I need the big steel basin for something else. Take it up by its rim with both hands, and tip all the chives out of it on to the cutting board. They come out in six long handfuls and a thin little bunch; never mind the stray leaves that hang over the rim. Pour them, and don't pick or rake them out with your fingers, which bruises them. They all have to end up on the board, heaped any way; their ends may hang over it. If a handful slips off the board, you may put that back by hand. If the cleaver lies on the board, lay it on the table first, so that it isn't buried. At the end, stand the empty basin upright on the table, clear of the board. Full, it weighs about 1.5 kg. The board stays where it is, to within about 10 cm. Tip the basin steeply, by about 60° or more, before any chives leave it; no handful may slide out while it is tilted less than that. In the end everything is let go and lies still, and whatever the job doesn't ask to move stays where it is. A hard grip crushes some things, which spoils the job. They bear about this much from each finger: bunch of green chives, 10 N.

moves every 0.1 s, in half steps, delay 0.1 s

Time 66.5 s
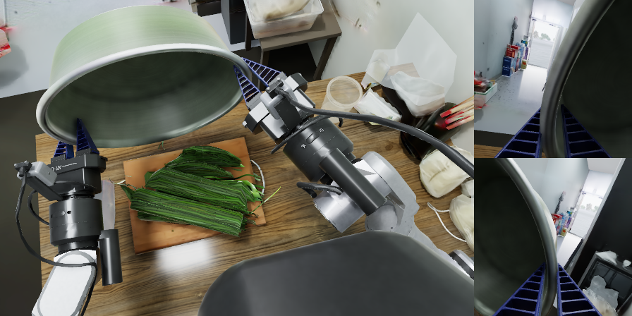C569 R502625347436495577574472560017e591656254 L421652332483490598596475514024e417647199

R558536504471506500490 L561520503474508498490
R561532503469506500490 L563516501472508498490
R545522501478504499490 L549510500480506500490
R547516500478504499490 L549504498480508500490
R558524496470506498490 L562512495470510498490
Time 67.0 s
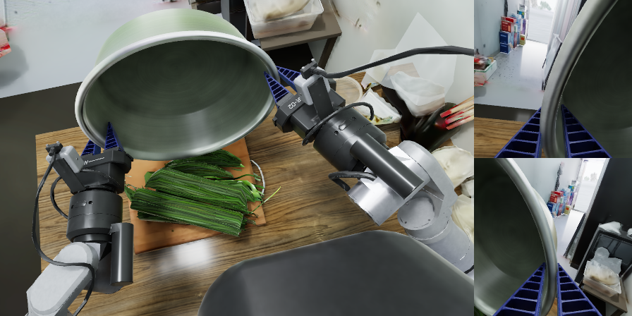C569 R516634349440515578577486562017e601651255 L434657332488514598596477515024e408640207

R542510497482506498490 L545500500482506500490
R542506495482504500490 L546496498482506500490e497494540
R556514488469504500490 L559506490470508498490
R539504492482504500490 L544498497482506498490
R539502492482504500490 L542496497482506500490
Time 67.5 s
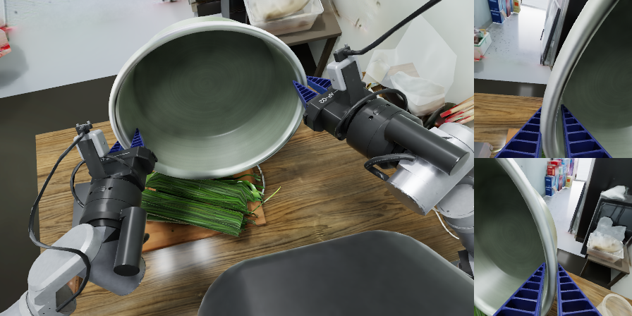C569 R530639348445535576581500559017e611643257 L447659330494537593597479515024e405636220

R553514483471506500490 L556506488470508498490
R539506490482504500490 L544498493482506498490
R541506488482504500490 L545498491482506498490
R556516477472504498490 L559508484472508498490
R544506485480504500490 L547500492482506500490
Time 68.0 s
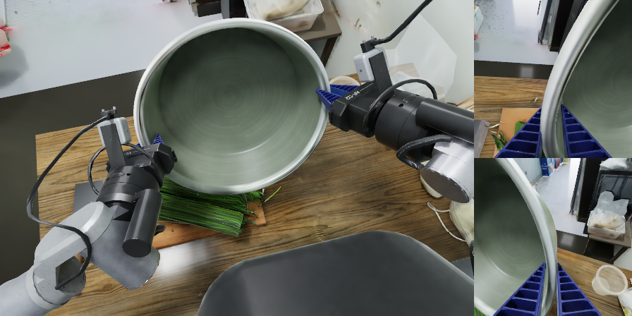C569 R543643345448551568583512554017e618636258 L459660326499557582597481515023e408634234

R543508483480504500490e513484495 L545502489482506500490e532504550
R553518473473506500490 L555510481472506498490
R543510479480504500490 L548504488478504497490
R542512476480504500490 L546508487480504498490
R550522468476504499490 L553516481476506497490e528476551
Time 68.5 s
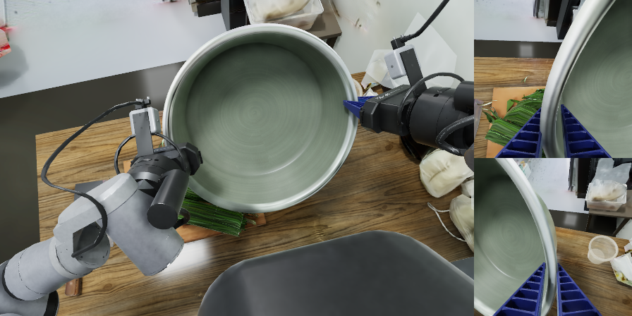C569 R556647340452566559586521546017e623630256 L472661321503573569598484514023e417633249

R545520471478504499490 L549514482478506497490e519466547
R543520470477504501490 L545514483478506499490
R548526465475504501490 L552520478476504499490
R546526465477504501490 L550522476476504497490
R544528465478504499490 L548526478476504497490e521468535
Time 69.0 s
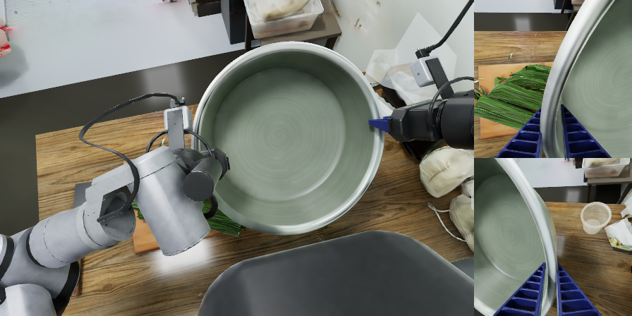C569 R570654332456578545588529536017e626626253 L485665315507586551598485512023e425628260

R545532463478504499490 L548530476476504499490e519462535
R543530464479504502490 L546530477480504500490
R541534464479504502490 L546536475480504498490
R539538463479504502490e516476475 L544540475478504497490e526486520
R539540461482504500490e518472473 L545542473478502497490e524478522
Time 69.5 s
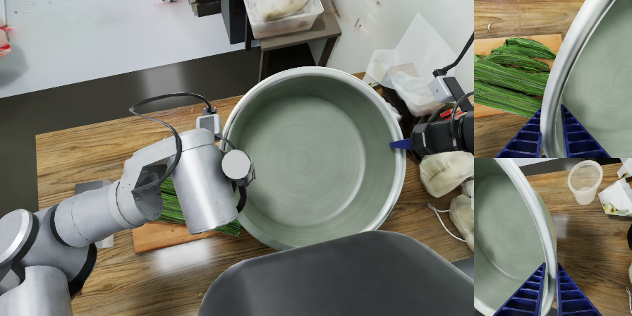C569 R583663323459586530590534526017e629624248 L497672307510594532598486510023e433625267

R536544465484502501490 L542544476482502500490
R534546464483502502490 L540548474484502499490
R533548462483502502490 L539552472482502498490e525500509
R518530475489502502490 L524534483488500499490e510486510
R517528477491502502490e507486485 L523532487492500500490
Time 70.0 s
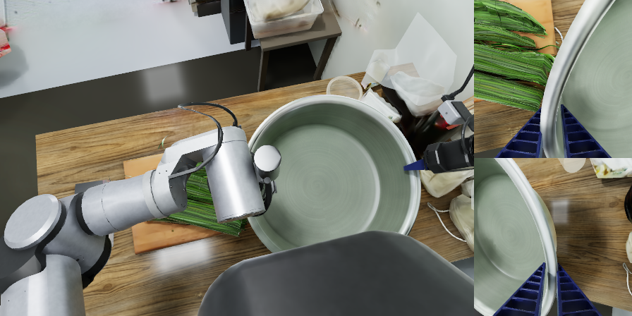C569 R593675314460590518591537518017e631621243 L507682300511598518599487509023e439623270

R527538471489502502490e508484481 L533544479488502497490
R533548460485502501490 L539554470484502497490
R515526477491500502490 L522534482490500498490e518500504
R515528477493500503490 L522534482492498500490e517498506
R527538471493502503490 L531544478492500500490
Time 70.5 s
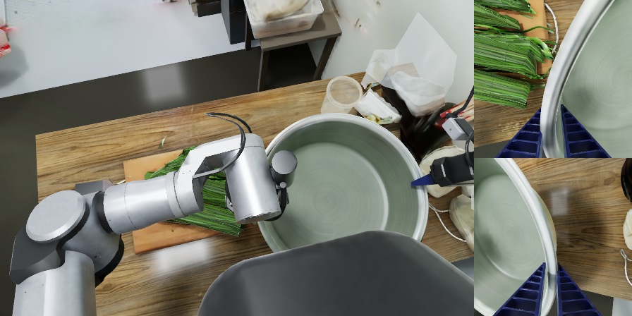C569 R601684308461591511592538513017e631620240 L515691295512599509599487509023e445624271

R530546464491502502490 L537552471490500500490
R527548469492502500490 L534556475492500498490
R522550472494502501490 L530556476492500498490
R515542477 L523548478494500499490
R510534484497500503490 L517542485
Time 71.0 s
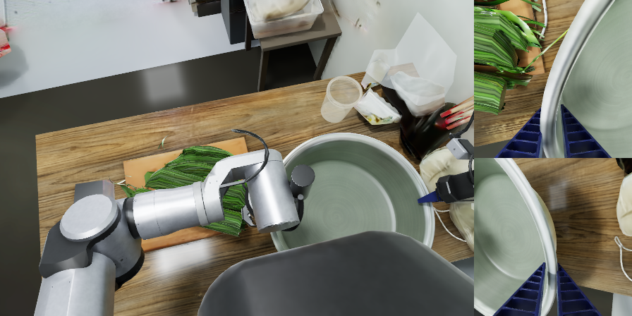C569 R609696300461592507592538509017e631622237 L523703289512599503599488508023e452629270

R504530489 L512538490496498499490e513506499
R502526492 L510534494e512502501
R499520496 L507526495
R496510499 L503516497
R492508500 L500516498
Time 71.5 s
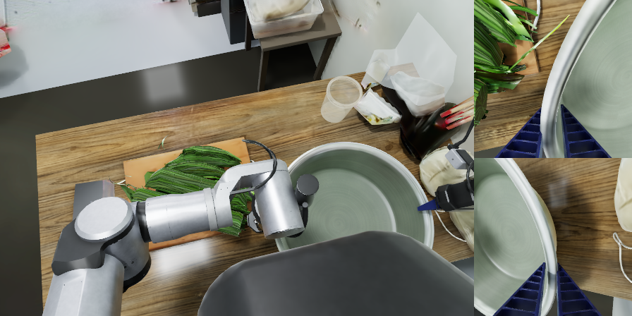C569 R612703298461592505592539508017e629624236 L525710286512599502599488508023e455631270

R494510501 L502518500
R494512501 L502520500
R492510500 L500520500
R492508500 L500516500e501494504
R492508500 L500516498e503492505
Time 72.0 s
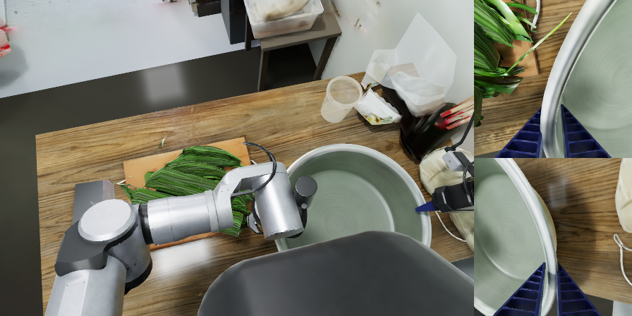C569 R612706298461592505592538508017e629626236 L526713286512599502599487508023e456632269

R491506502 L500514502
R491502502500500502532 L500510500498498500526
R492500500500500502532 L500508500498498500526
R494500501500500500524 L498508500498498500520
R498500502500500500506 L494508501
